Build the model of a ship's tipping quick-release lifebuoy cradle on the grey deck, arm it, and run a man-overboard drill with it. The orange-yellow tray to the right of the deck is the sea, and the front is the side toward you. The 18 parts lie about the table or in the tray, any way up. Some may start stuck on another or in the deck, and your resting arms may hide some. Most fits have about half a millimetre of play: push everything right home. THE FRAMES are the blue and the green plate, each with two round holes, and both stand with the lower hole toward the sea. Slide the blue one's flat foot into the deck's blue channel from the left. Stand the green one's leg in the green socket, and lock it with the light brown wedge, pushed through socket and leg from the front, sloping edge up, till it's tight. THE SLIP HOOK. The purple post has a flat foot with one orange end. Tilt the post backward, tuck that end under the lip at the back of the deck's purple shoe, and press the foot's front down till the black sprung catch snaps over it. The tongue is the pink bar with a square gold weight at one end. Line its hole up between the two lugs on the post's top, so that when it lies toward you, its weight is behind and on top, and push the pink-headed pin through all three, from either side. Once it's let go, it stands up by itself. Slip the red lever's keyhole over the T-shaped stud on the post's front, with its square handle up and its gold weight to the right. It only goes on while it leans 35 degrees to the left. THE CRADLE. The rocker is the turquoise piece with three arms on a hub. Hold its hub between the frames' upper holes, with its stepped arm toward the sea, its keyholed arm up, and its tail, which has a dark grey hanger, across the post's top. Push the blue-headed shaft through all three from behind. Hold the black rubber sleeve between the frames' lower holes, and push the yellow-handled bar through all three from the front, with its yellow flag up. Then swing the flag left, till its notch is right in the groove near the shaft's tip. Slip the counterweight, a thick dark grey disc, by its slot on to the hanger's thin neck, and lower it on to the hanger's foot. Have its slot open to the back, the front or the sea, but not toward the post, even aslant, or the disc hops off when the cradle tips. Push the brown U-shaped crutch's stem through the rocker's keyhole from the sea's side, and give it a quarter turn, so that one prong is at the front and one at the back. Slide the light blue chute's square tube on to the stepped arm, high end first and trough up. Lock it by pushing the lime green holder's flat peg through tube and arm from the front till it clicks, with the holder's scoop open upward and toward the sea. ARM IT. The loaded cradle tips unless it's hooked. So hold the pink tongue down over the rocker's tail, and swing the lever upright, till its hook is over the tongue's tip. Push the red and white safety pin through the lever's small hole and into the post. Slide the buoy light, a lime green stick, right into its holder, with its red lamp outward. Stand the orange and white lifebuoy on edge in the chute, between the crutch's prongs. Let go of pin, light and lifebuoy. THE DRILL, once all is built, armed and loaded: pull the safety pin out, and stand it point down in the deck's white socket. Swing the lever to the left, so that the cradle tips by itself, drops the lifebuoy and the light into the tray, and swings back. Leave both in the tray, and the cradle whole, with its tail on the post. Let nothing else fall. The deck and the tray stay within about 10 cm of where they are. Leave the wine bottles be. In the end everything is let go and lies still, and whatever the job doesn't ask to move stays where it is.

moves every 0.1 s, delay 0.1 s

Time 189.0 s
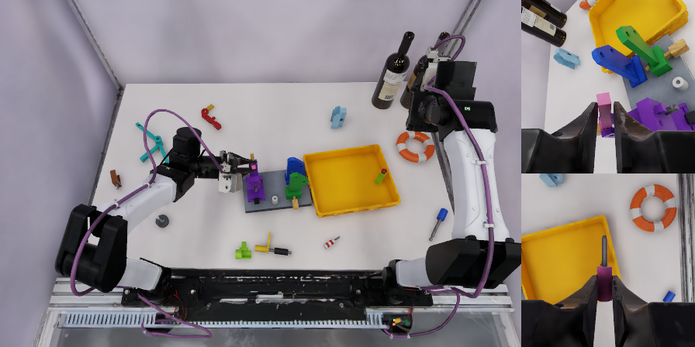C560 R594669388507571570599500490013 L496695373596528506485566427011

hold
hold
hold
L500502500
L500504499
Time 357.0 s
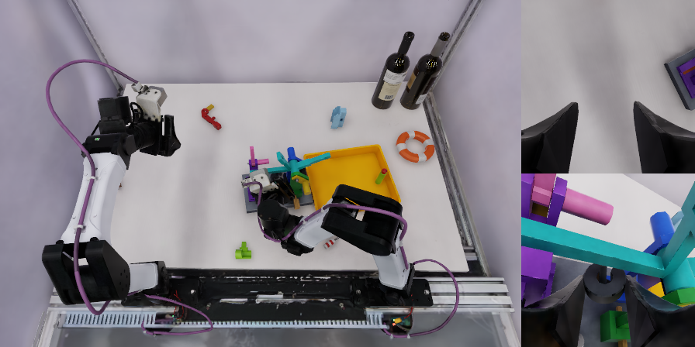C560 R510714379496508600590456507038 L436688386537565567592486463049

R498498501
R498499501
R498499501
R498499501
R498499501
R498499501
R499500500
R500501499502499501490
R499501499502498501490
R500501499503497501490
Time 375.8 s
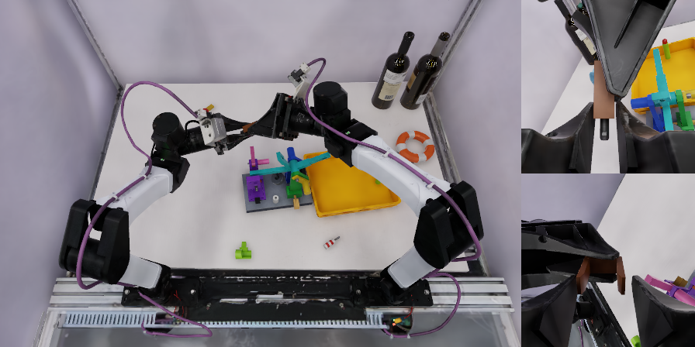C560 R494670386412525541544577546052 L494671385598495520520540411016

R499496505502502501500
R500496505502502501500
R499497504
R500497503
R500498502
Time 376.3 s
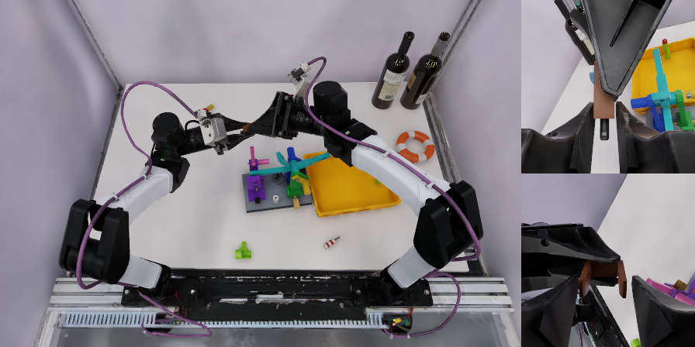C560 R494669386413524542544577547052 L494671385598495520520540411016

hold
hold
hold
R500501499499500500460
R500501499499500500460
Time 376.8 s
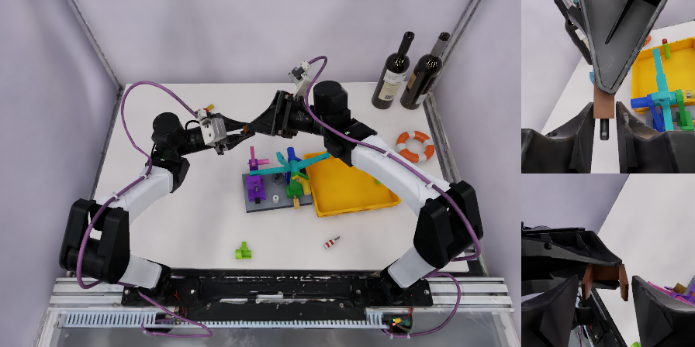C560 R494669387413523543544577547043 L494671385598496520520540411016

R500501499499500500460
R500500499500500500463
R500500499500500500463
R500500499500500500463
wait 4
L500500500500500500514
L500500500500500501512
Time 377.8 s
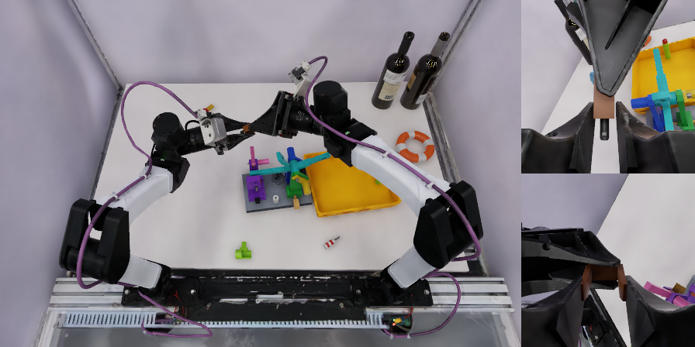C560 R494669387413523544544576547037 L494671385598495520520540411016

L499500500500500501511
L497500499
R502500501 L489498497
R502500501 L482496495
R502500501 L471493490
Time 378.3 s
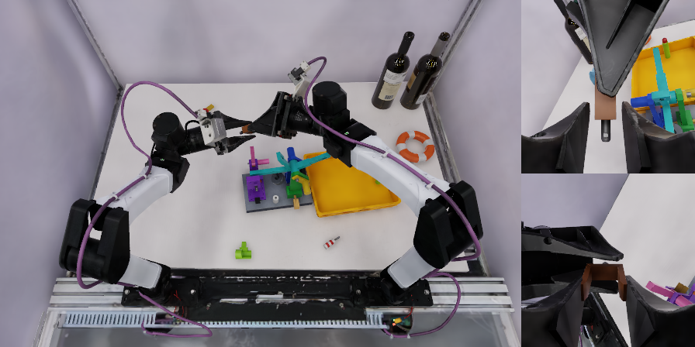C560 R494669387413523543544577547037 L492671385598496521521540411027

R502501501 L466490485
L475490485
L486493487
L497499490498503500500
L500502493497502500500
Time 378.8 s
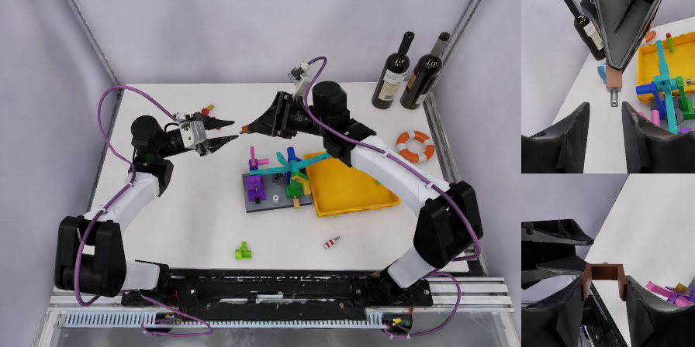C560 R494669387413523544544577547037 L484668382598495521521543412027

L499501495497501500500
L499499496
L499499496
L499499497
L499499498
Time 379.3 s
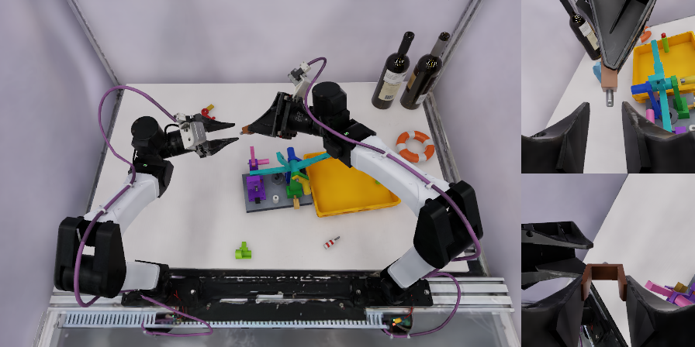C560 R494669387413524543544577546037 L484668381598496521520542411027

hold
hold
hold
hold
hold
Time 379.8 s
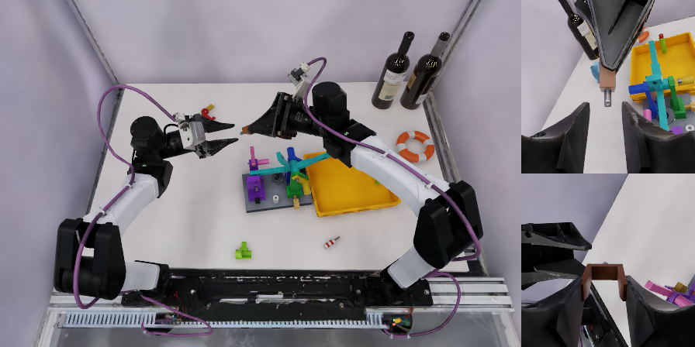C560 R494669387413524543544577546037 L483669381598496521520540411027

hold
R510505502497501500490 L495500501497498500500
R521511504494502499490 L489500502492496501500
R537519504489502499490 L489503511482490501500
R549522504485503499490 L492506519473485502500
R554524498481502500490 L493512524464478504500
R553525491479501502490 L490517527459472507500
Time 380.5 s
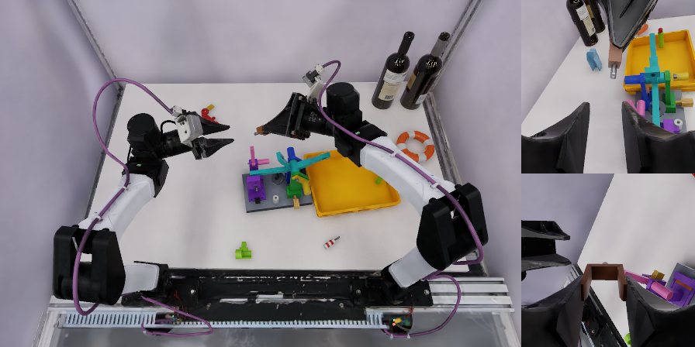C560 R507676390416529546548580537037 L479671384595503531529522407027

R545524485478500503490 L485528518456470511500
R539522481478500504490 L482535507454470515500
R532518480479500506490 L476538493456471518500
R529517478480500507490 L473539482458473521500
R521515479482500507490 L473534476465478521500
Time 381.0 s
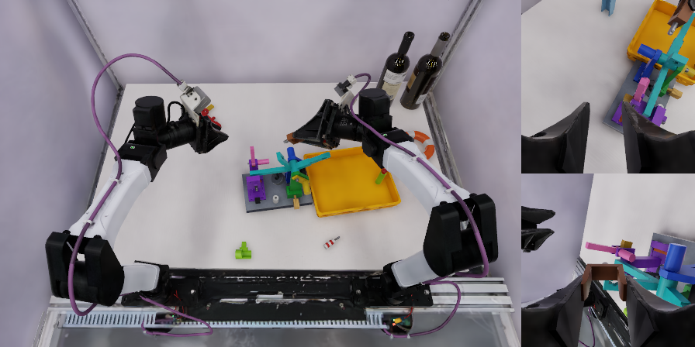C560 R524685387417535544546587518037 L472681386577538551560484421027

R513514481483500506490 L475527474472483519500
R497512483487499505490 L482515481483489514500
R486511485490498504490 L490506489491494509500
R485507489493498503490 L497497496497498505500
R486502494496498503490 L501490501
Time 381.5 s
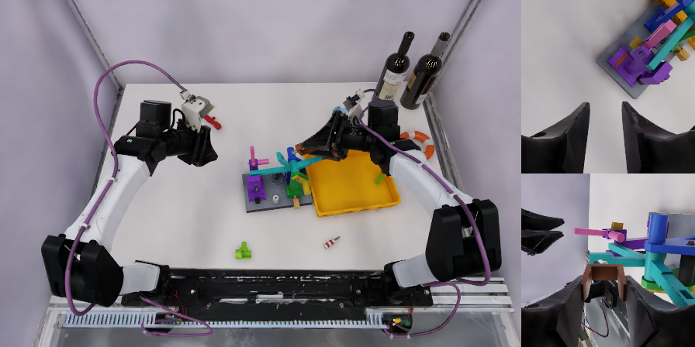C560 R526690382416537540543590507037 L464691377561564547574475437027

R492499498498499502490 L504487505504500501500
R496501500497500502490 L505487506505501501500
R497502499497501501490 L505487506505501500500
R497503499496500501490 L505488506505501500500
R497503498496500500490 L503492505504501500500
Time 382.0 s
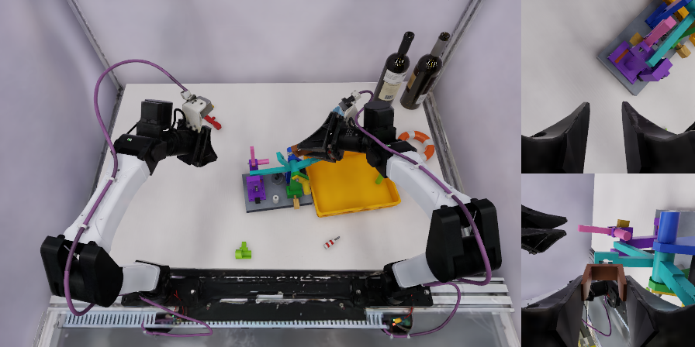C560 R524689382416536540542591507037 L465689377561563548574476437027

R497502498497500500490 L501496504
R498502499497500500490 L501498503
R499502499 L500498503
R500502500 L500498503
R500502500 L500499502
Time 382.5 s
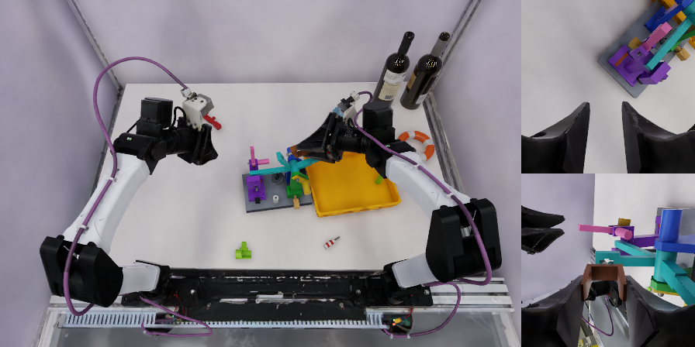C560 R524689381415536540541591506037 L465688377561563548574477437027

R500502500
R500502500
hold
hold
hold
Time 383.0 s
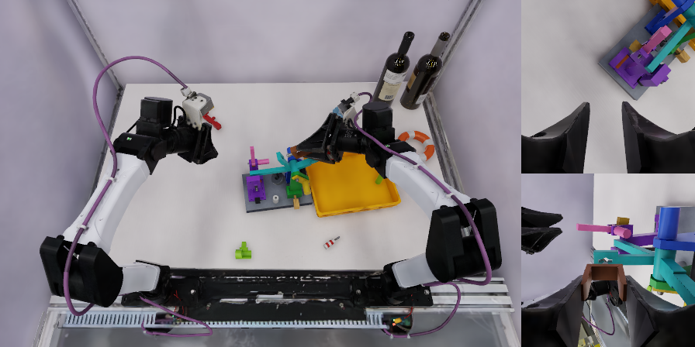C560 R524690381416536539542591505037 L465687378561562549574478436027

R499501501
R498501500
R496502500
R494503500
R494503500
R495503501
R498502502
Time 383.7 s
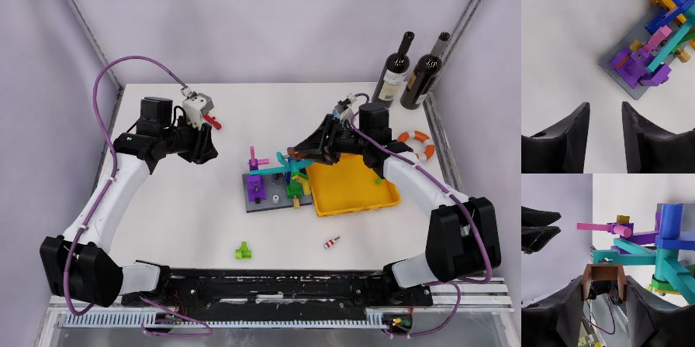C560 R522691380415537538542591504037 L465687378561562549574478436027

R499501502
R500502502
R500502501
hold
hold
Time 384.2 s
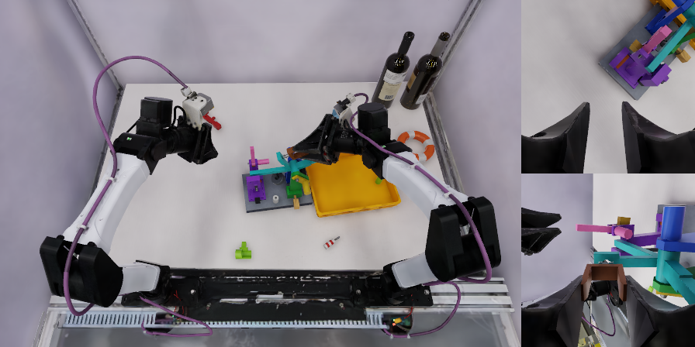C560 R522691381416537539542591505037 L465687378561562549574478436027

R500502500
hold
hold
hold
hold
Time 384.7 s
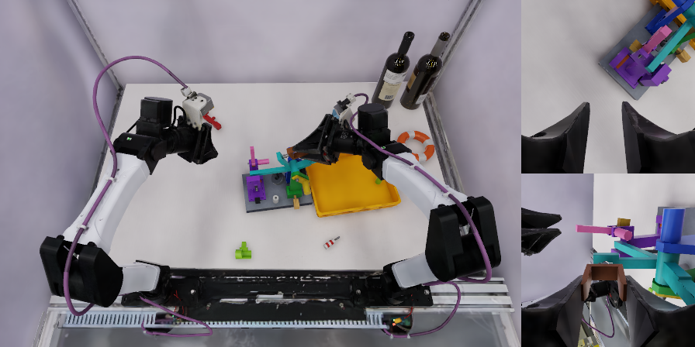C560 R522691381416536539542591505037 L465687378561562549574478436027

hold
R499501500
R497502499
R496503499
R495503499
R495502500500499501490
R495502500
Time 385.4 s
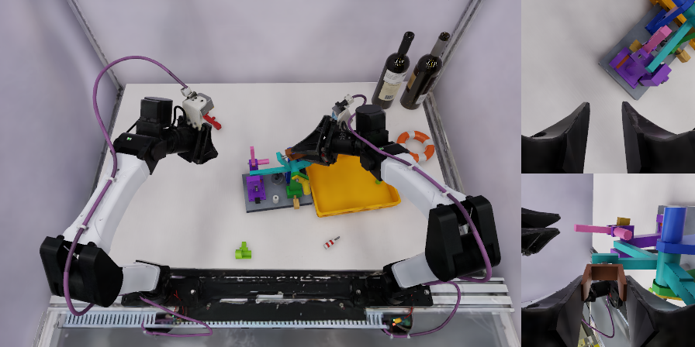C560 R520692380415536539541591505037 L465687378561562549574478436027

R497502500
R498501499
hold
hold
hold
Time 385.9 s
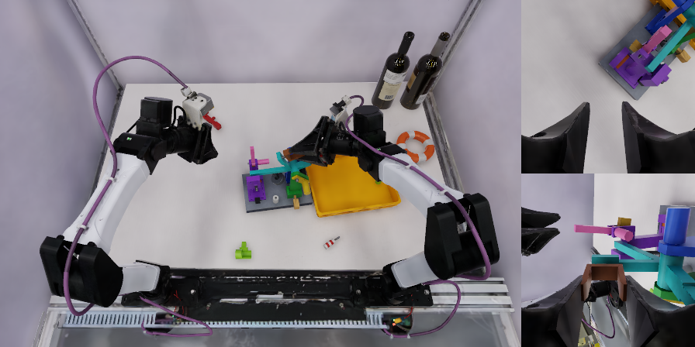C560 R519692380415536538541591505037 L465687378561562549574478436027

R499501500
R498501500
R495503499
R492504499
R492504499
R494503500
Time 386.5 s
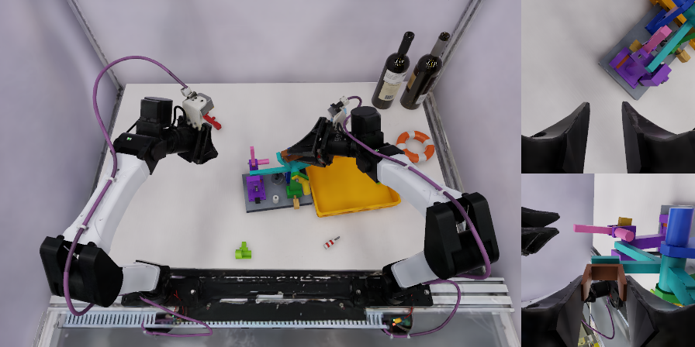C560 R517693380415536538541591506037 L465687378561562549574478436027

R497502500
hold
hold
hold
hold
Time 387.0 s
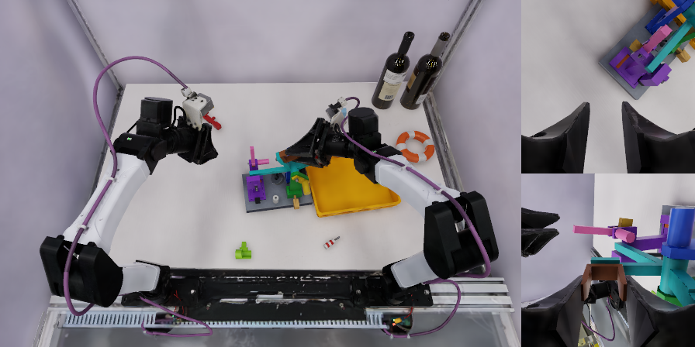C560 R517693380415536539541591506037 L465688378561562549574478436027

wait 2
R500501500494503499490
R500501500488505498490
R500502499478510496490
R500503498470513494490
R501504498464515493490
R502504497462516494490
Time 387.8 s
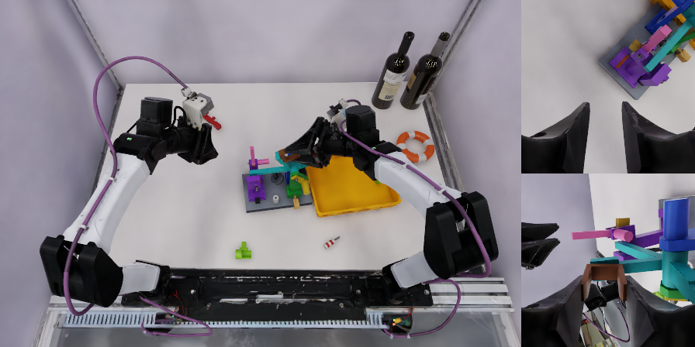C560 R517694380420546539543589483037 L465688378561562549574478436027

R502504497461517494490
R502504496461518494490
R502504496461518494490
R502504495461518494490
R502504495462518494490
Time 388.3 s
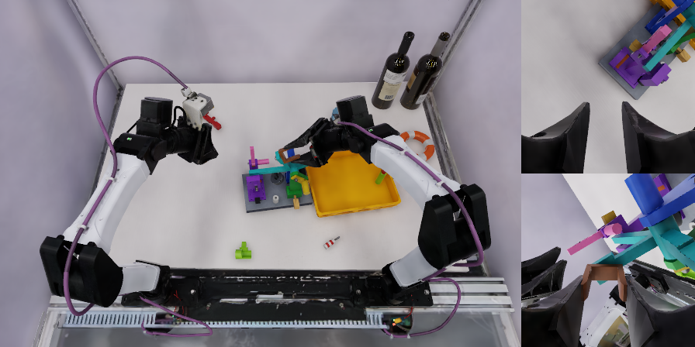C560 R518695378430566528541569441037 L465688378561562549574478436027

R502503494462518494490
R502503494462518493490
R502503494462518493490
R503502494462518493490
R503502495463518494490
